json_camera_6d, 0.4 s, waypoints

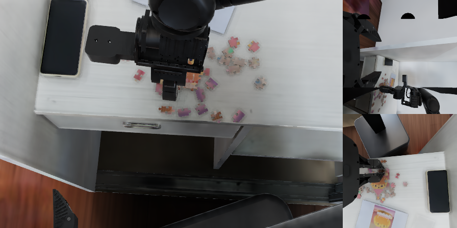R 0 -53 814, 0 25 97, 12 -96 25, 14. L -227 108 632, -14 -86 49, 99 -13 6, 108. Camera 797, 0 -25 -97
{"right": {"position": [0.000, -0.053, 0.814], "rotation": [-0.992, -0.118, 0.033, 0.123, -0.962, 0.245], "gripper": 0.014}, "left": {"position": [-0.227, 0.108, 0.632], "rotation": [-0.017, -0.495, -0.869, 0.990, -0.132, 0.055], "gripper": 0.108}}

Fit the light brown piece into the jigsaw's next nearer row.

{"right": {"position": [-0.002, -0.051, 0.817], "rotation": [-0.992, -0.118, 0.035, 0.123, -0.961, 0.248], "gripper": 0.011}, "left": {"position": [-0.227, 0.108, 0.632], "rotation": [-0.017, -0.495, -0.869, 0.990, -0.132, 0.055], "gripper": 0.108}}
